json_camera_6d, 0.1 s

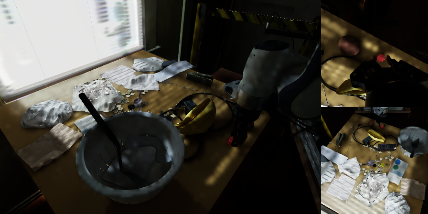R 264 114 675, -2 77 64, -28 61 -74, 46. Camera 534, 2 -77 -64
{"arm": {"position": [0.264, 0.114, 0.675], "rotation": [0.961, 0.191, -0.199, -0.276, 0.613, -0.741], "gripper": 0.046}}

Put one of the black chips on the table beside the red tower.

{"arm": {"position": [0.264, 0.108, 0.669], "rotation": [0.961, 0.192, -0.199, -0.276, 0.612, -0.741], "gripper": 0.046}}
